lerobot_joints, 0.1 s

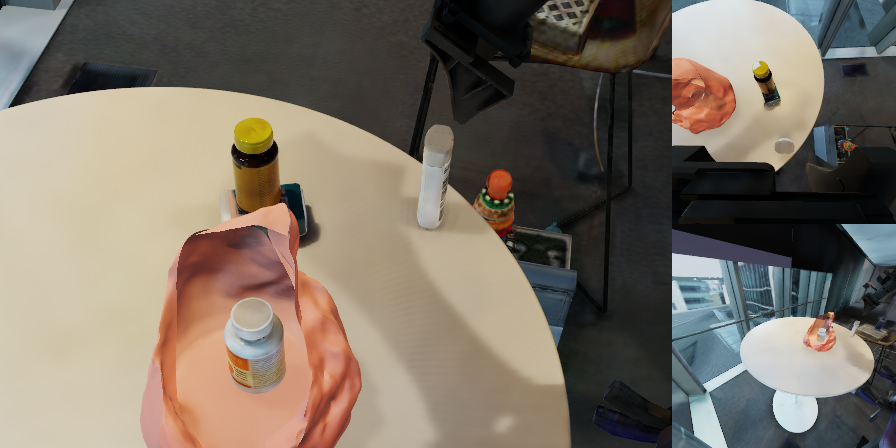R joints -34 119 114 -60 -23 -40, 407 -229 190, 54 11 -84, 18 -98 -1, 73. Camera 240 508 818, 26 -62 -74, -92 -39 0
{"j1.pos": -34.3, "j2.pos": 118.7, "j3.pos": 113.6, "j4.pos": -60.3, "j5.pos": -23.0, "j6.pos": -39.6, "grip.pos": 98}

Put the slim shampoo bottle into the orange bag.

{"j1.pos": -32.1, "j2.pos": 120.9, "j3.pos": 106.8, "j4.pos": -49.6, "j5.pos": -20.5, "j6.pos": -35.4, "grip.pos": 99}
